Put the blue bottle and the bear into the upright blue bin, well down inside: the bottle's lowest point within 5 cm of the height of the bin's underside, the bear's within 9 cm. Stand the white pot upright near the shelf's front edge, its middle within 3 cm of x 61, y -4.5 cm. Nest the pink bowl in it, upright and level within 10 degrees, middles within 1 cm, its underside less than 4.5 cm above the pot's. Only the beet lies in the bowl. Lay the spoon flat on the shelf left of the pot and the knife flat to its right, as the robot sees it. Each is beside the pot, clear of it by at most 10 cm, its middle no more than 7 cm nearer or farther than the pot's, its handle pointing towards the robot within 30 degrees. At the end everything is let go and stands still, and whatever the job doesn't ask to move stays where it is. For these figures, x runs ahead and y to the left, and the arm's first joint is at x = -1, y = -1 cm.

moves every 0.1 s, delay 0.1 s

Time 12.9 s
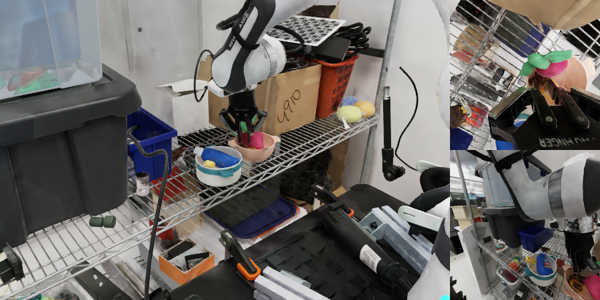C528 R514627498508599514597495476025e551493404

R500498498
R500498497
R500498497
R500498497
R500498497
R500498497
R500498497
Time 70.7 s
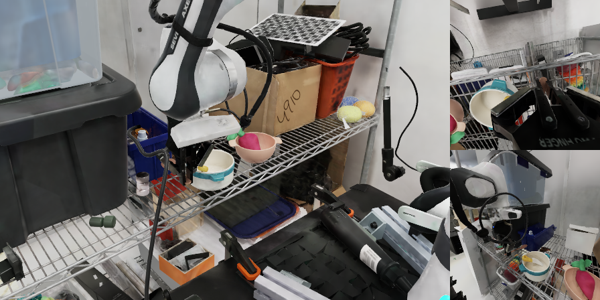C528 R477622434497600505414500449014e535473376

R499540513
R498533512
R498520509
R499510507
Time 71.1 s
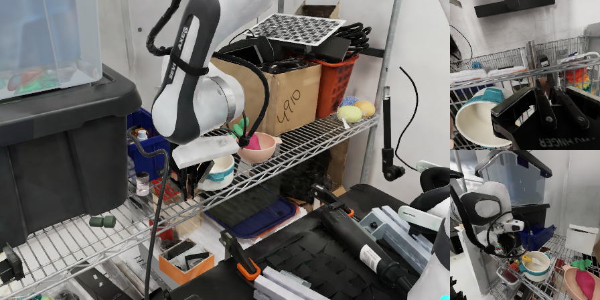C528 R477634437497600505414500450014e531481381

R501503505
R502500504
R503499503
R504500501
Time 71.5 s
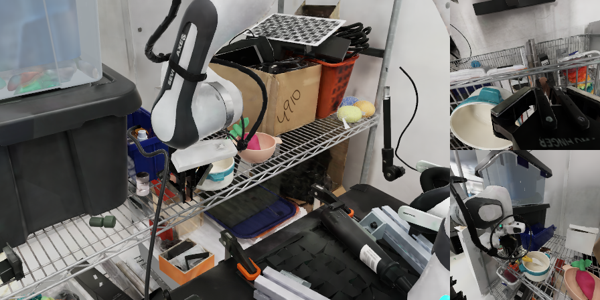C528 R476636438497600506414500449014e530483382

R503500500
R503500498
R502500497
R502500497
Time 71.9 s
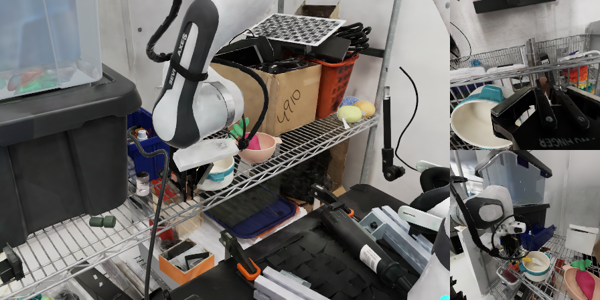C528 R477635439497600506414500448014e530483382

R502500498
R501499498
hold
hold
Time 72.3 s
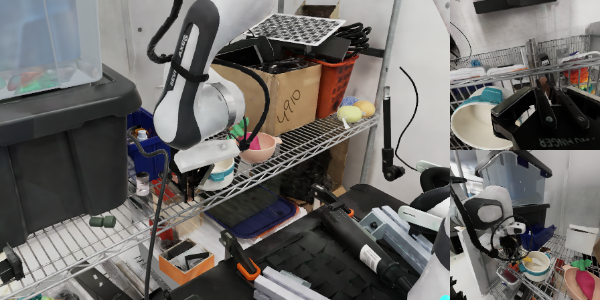C528 R477636438497600506414500448014e530483382

hold
hold
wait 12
R500500501500501499525
R500500501500501499525
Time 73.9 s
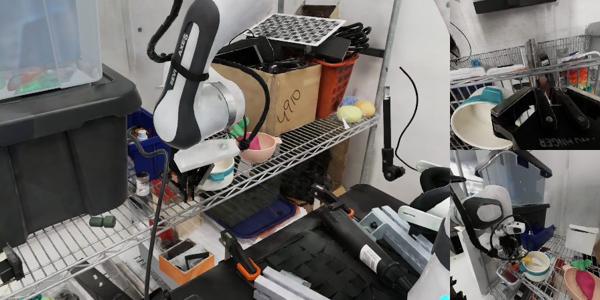C528 R477635438496600506414500448014e530482382

R500500501500501499525
R501500501500501499516
R502493499500501499507
R503486497
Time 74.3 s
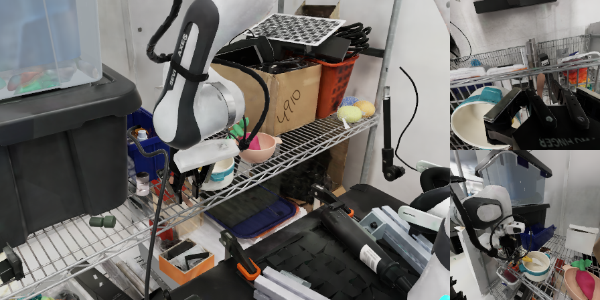C528 R477635438497600507415501448040e530482381

R505474493498501499500
R508465489497501498500
R511456490495503498500
R513450491493504498500
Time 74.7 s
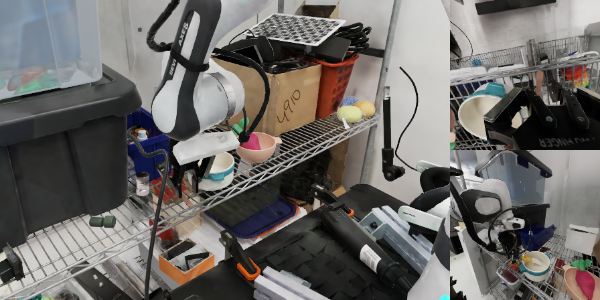C528 R477629437497600506414501448040e532478379

R516454505490510501500
R519460519487516503500
R523466541482524507500
R524470558478529509500
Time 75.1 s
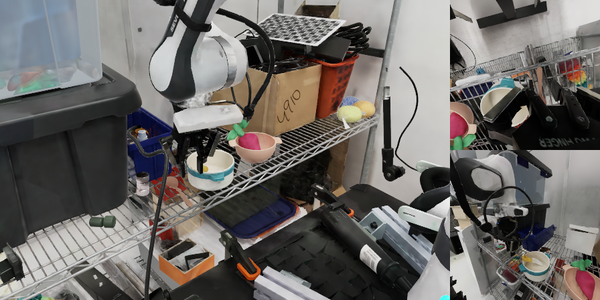C528 R481616439497600497408496460040e540471377

R521473566477530511500
R516476567478530511500
R507485554483523510500
R500494541486517507500
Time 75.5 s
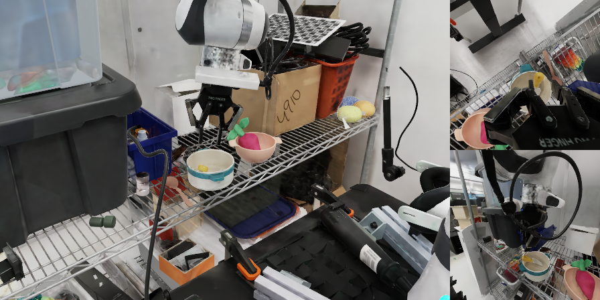C528 R491605456484597480402482493040e549471385

R493503524491510505500
R490508513494505502500
R490509507496503501500
R492508505497502501500
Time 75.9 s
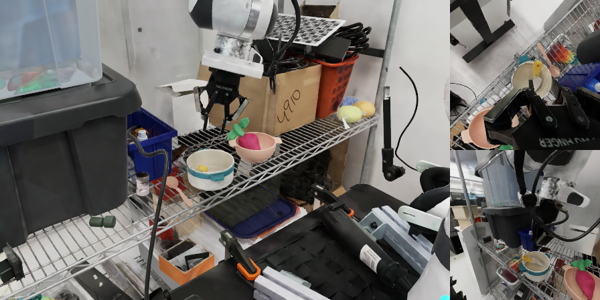C528 R492603463477594475403478505040e551474390

R495506505
R497505506
R498505506
R499504505
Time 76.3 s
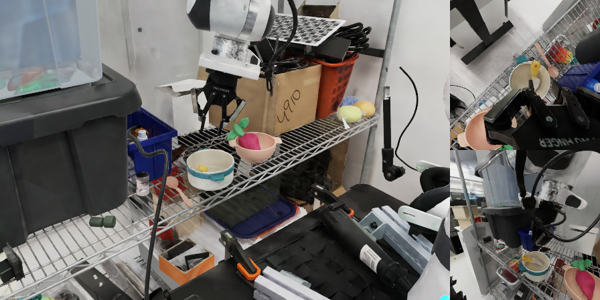C528 R490604463476594474403477506040e551475391

R500503503
hold
hold
R500498498
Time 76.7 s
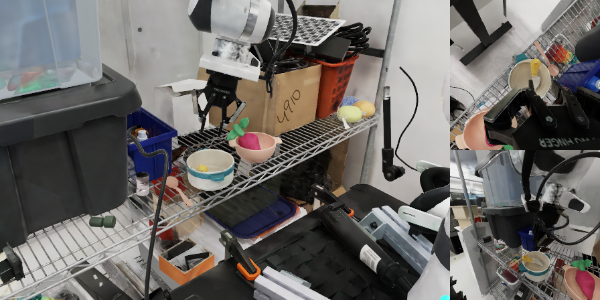C528 R490605464475593473403477507040e551477393

R500498499
R501499499
R502499499
R502499499
R502499499
R502499499
R502499499
R502499499
R502499499
R502499499
R502499499
R502499499
R502499499
R502499499
R502500498
R502500498
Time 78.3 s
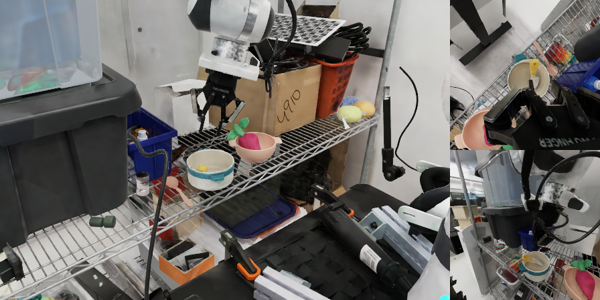C528 R490605464475593473403476507040e551477393

R502501499
hold
hold
hold
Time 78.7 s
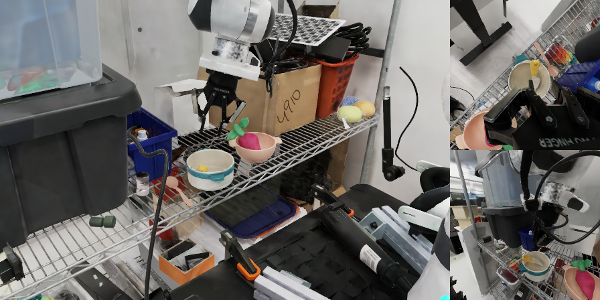C528 R490605464476593473403477507040e551477393

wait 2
R498509497498500502500
R497517494495500505500
R494534489490501509500
R490548486486501514500
R486554486486502516500
R482554489488502516500
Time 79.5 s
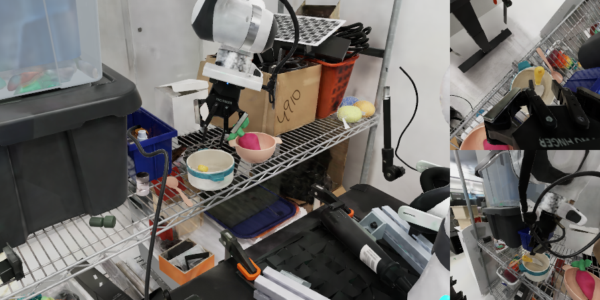C528 R491610460474591468404475509040e551478394

R479542495492501513500
R476530499496501510500
R478517504499501508500
R480508507500501507500
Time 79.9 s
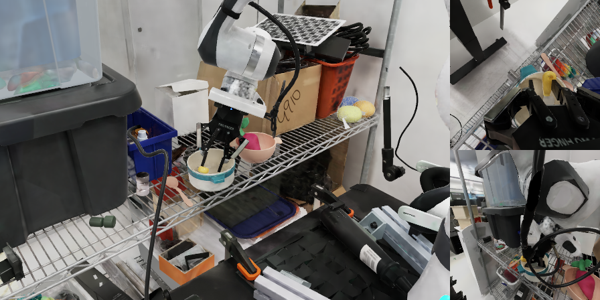C528 R490624454467585458406469512040e552487401

R485506508500502507500
R487506508500502506500
R488507508500502506500
R488506508500502506500
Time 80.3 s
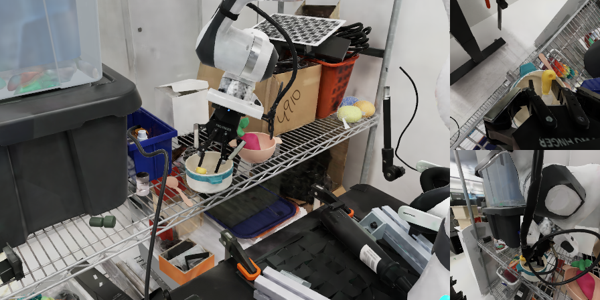C528 R488624454466584458406468512040e551488402

R490506508501501505500
R493505507501501504500
R496503505
R498500503
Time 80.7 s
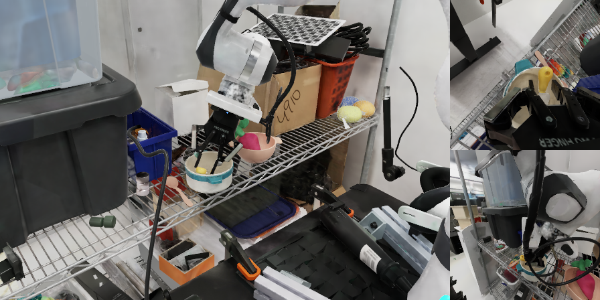C528 R486626455462583459408464513040e552491403

hold
R500498499
R500498498
R501499498
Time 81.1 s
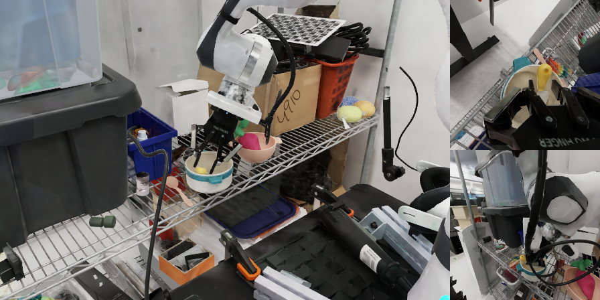C528 R485626456461582459408463514040e552491404

R502499498
R502499498
R502499498
R502499498
R502499498
R502499498
R502499498
R502499498
R502498499
R502498499
R501498499
hold
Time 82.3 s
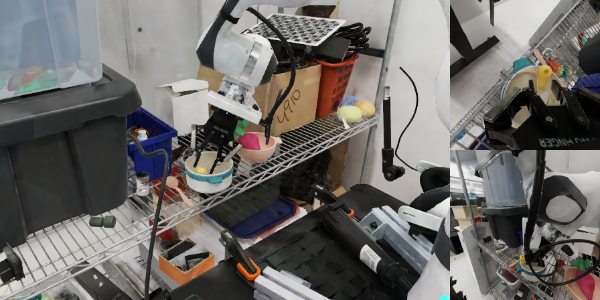C528 R485626456461582459408463513040e552491404

hold
hold
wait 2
R498501495500502499500
R496501490500504498500
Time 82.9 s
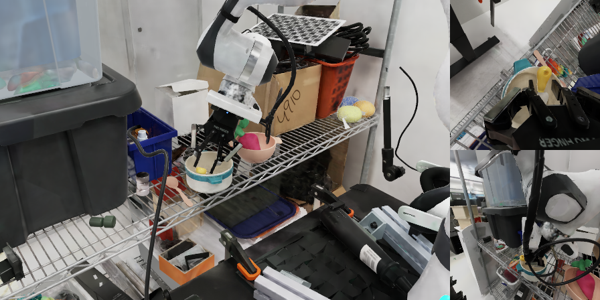C528 R486626455461582459408463513040e552491404

R496501490499504498500
R496499492499503499500
R497498496
R499497499
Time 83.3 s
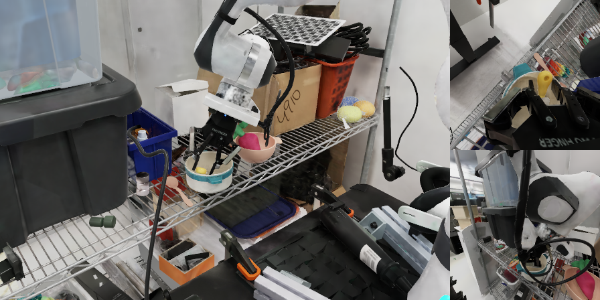C528 R485627453461583460408464515040e551490403

R499498500
R499498500
hold
hold
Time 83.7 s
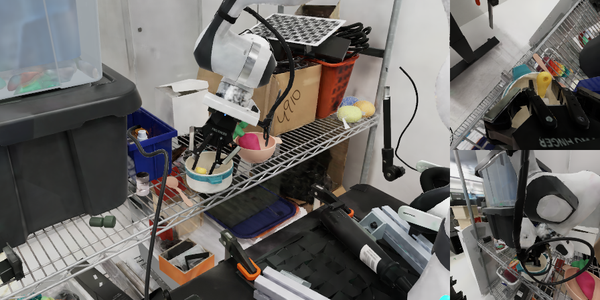C528 R485626453461583460408464516040e551489402

hold
R500500500500500500461
R500500500500500500461
R500500500500500500464
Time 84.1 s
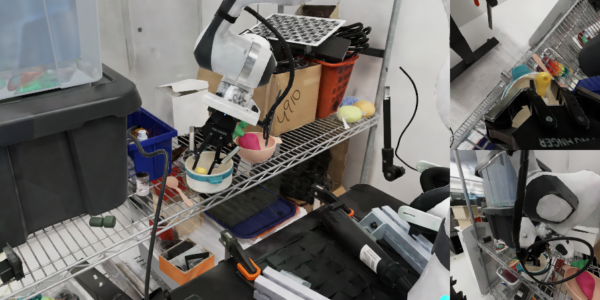C528 R484626453461583460408464516032e551489402

R500500500500500500473
R500500500500500500475
R500500500500500500475
R500492498500500500475
R500485496
R500474493501500499490
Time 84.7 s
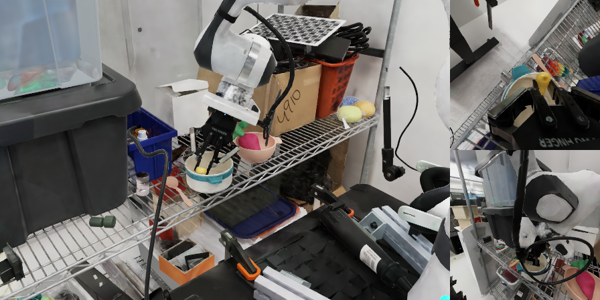C528 R485625453461583460408464517025e551488402

R500466490
R500461489505499495490
R500459489509498491490
R501464490511497489490
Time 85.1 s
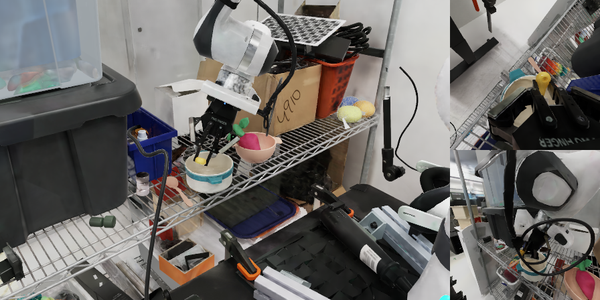C528 R484617452461584463408465517025e552482398

R503470491511496488490
R505482493508497491490
R508493496505498494490
R509501499502498495490
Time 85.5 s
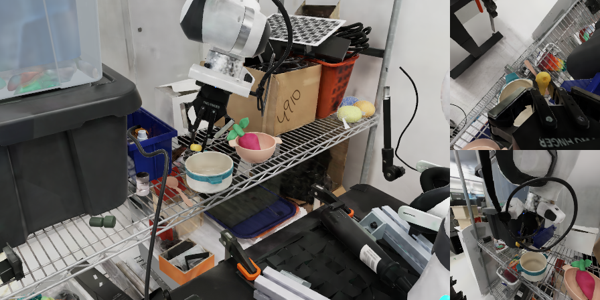C528 R482607450468590470405471513025e551474390

R509505501501498496490
R507505502501498497490
R504504501501498497490
R502503501501498498490
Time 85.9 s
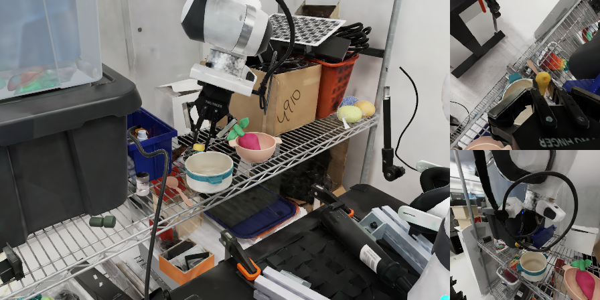C528 R484607450470591471405472512025e551473389

R500502501
R499502501
R499501501
R499501502
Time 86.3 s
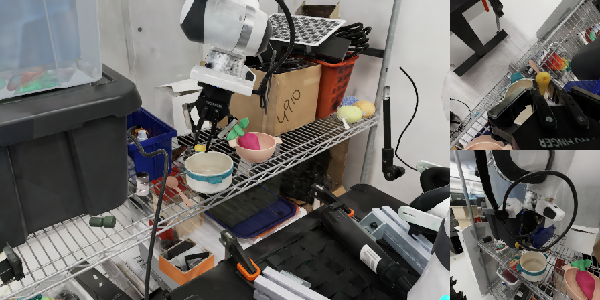C528 R485608449472591471404474511025e551473389

R499501502
R499501502
R499501501
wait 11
R505501502503496499490
R511502504506493497490
R525505508513485494490
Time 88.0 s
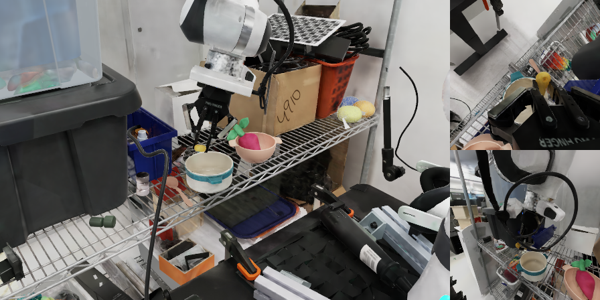C528 R485608450473592472404474510025e551473389

R536508510518478492490
R556511513523472490490
R572511515526468489490
R580508514524471490490
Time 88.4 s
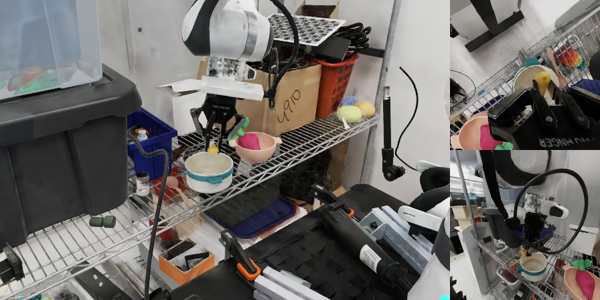C528 R494613457485598485402483486025e550472388

R582506512521474491490
R569503507514481494490
R555502504508487497490
R532508505504491499490
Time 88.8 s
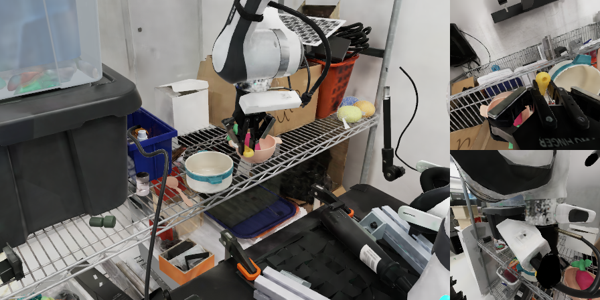C528 R515617463496600504407497463025e552471387

R517515509502494500490
R504525514501496500490
R494535518501497500490
R490538521500497500490
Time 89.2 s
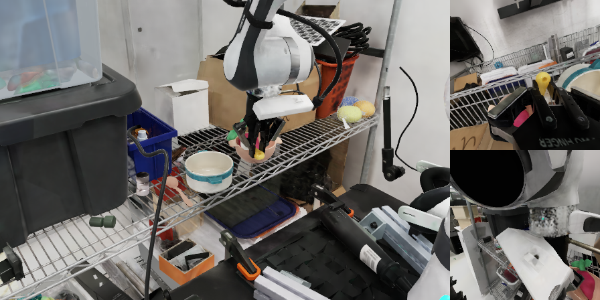C528 R520621466497600506409499459025e553472389

R487538522
R488532519
R490527517
R495518511
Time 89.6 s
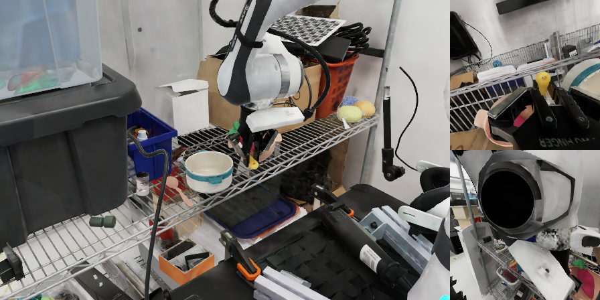C528 R517630471497600506409500458025e549480395

R498511507
R500505504
R500501503
hold
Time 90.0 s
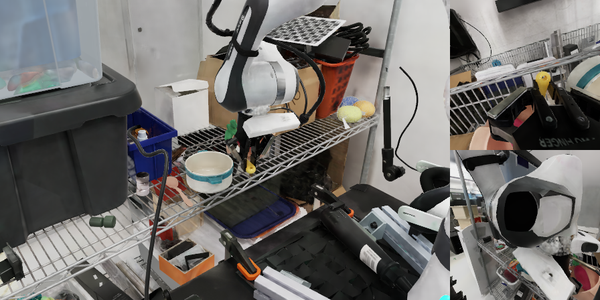C528 R516634473497600506409500458025e548484397

hold
hold
hold
hold
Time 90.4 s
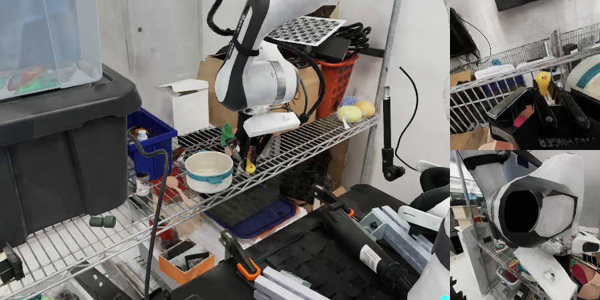C528 R515634473497600506410499457025e548485398

hold
hold
hold
hold
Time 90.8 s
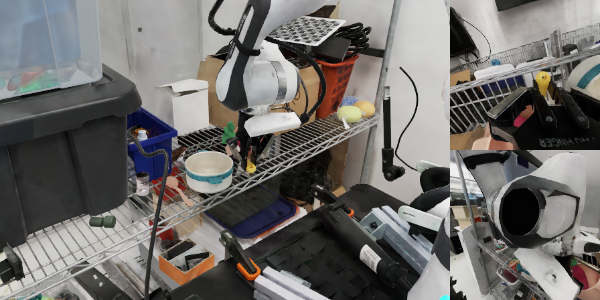C528 R516634473496600506410499457025e549485398

hold
hold
R501500499501500500514
R501500499501500500507
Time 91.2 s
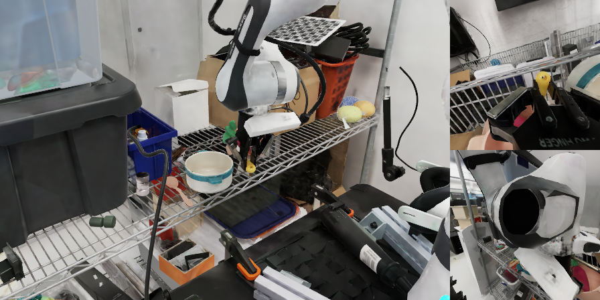C528 R515634473496600506410499457025e549485398

R501500498500500500507
R501500498
R502493496
R503486494
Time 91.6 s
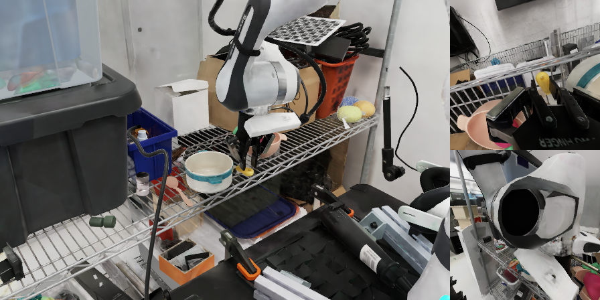C528 R515634474496600506410499457032e549484398

R504474491499500499500
R506463488498500498500
R509452486496502498500
R512445484494504497500
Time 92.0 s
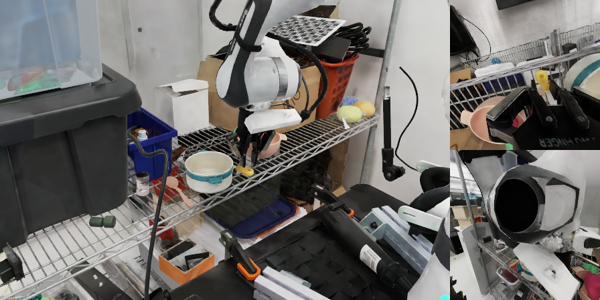C528 R515630473496600506410499456032e550482396

R517449491494513498500
R521456499495520499500
R526466510496531501500
R528473518496539503500
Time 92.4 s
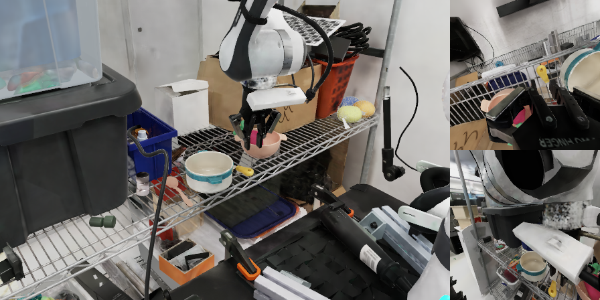C528 R519618474497600504406499466032e553474391

R529477524495546504500
R528477529495549505500
R524478530496547505500
R519479529496543506500
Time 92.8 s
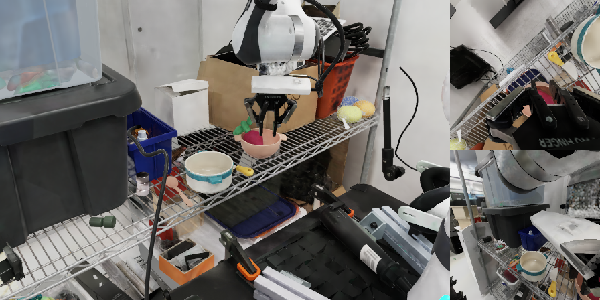C528 R530612482496600505400496506032e556473391

R512483522496534505500
R507488516496527504500
R501493509496518503500
R497496504496511503500
